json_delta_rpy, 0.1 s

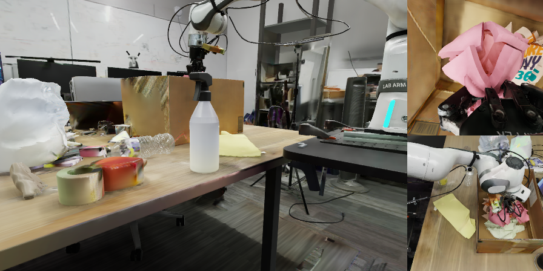R 758 147 240, 8 1 -100, -29 96 -1, 17. Camera -143 883 199, 74 -65 -18, -66 -75 0

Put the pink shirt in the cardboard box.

{"arm": {"position": {"x": 0.7, "y": 0.0, "z": -11.8}, "grip": 0.00}}
